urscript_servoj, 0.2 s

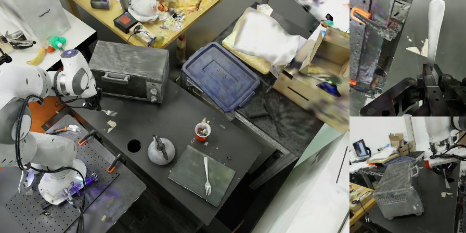R joints 31 -20 -10 -165 -18 137 106, 295 99 165, -7 -17 -98, 94 32 -12, 8. Camera 58 -586 1299, 35 29 -89, 64 -77 0
servoj([0.5485, -0.3417, -0.1747, -2.8776, -0.3120, 2.3965, 1.8458])
rq_move(233)

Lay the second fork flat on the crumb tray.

servoj([0.3742, -0.5695, -0.2989, -2.9300, -0.4374, 2.2739, 1.6777])
rq_move(255)
